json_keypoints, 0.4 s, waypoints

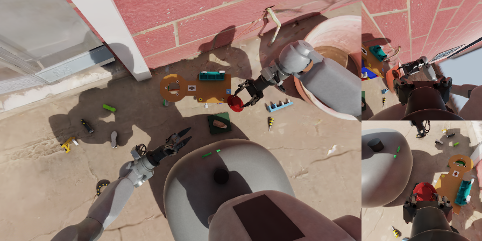R 362 -176 204, -22 52 -82, 97 20 -13, 55. L 301 67 315, 27 -93 24, -33 14 93, 95. Camera 312 99 1142, 5 -2 -100, -32 -95 0
{"right": {"points": [388.2, -238.4, 302.7, 325.0, -183.1, 209.0, 398.2, -168.0, 199.0]}, "left": {"points": [268.1, 178.9, 286.7, 281.8, 75.1, 368.8, 320.2, 59.0, 261.8]}}

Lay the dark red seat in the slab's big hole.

{"right": {"points": [388.2, -151.5, 355.5, 332.9, -58.3, 301.0, 365.3, -49.8, 293.6]}, "left": {"points": [274.0, 178.0, 295.6, 294.2, 77.8, 380.9, 333.1, 60.7, 273.6]}}
